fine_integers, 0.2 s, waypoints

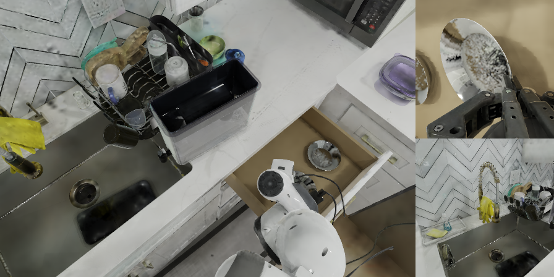R 594 -255 103, 27 -34 -90, -58 69 -44, 4. Camera 253 -13 1118, 44 7 -89, 16 -99 0
59424,-25523,10273,-9924,27550,-6350,371

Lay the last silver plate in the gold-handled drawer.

60753,-25216,8855,-9983,27306,-6612,33
